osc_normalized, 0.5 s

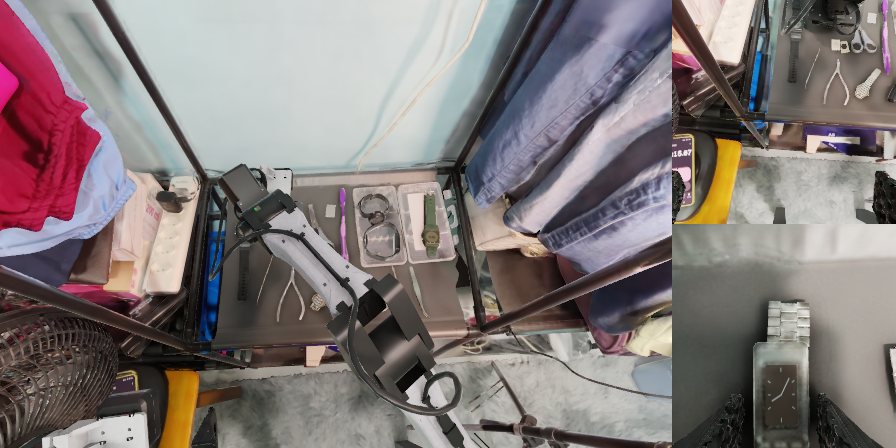R 516 79 15, 48 -7 -87, -12 -99 2, 38. L 149 185 300, 69 0 -73, 0 -100 0, 94. Camera 152 8 754, 41 -5 -91, -11 -99 0

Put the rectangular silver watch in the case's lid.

[0.001, 0.003, 0.000, -0.001, 0.001, 0.005, 0.71, 0.000, 0.000, 0.000, 0.000, 0.000, 0.000, -1.00]
